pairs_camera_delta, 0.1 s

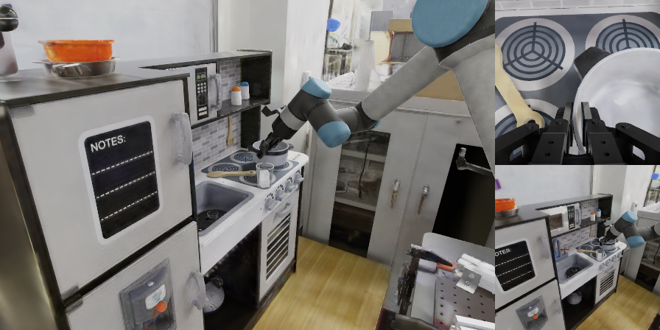R 49 -40 1076, -51 60 61, 55 -31 77, 7. Camera 440, 0 -92 -39

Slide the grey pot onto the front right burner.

position x=+19 y=+4 z=+4 rotation rx=+0.3 ry=-0.1 rz=+0.2 grip=-7
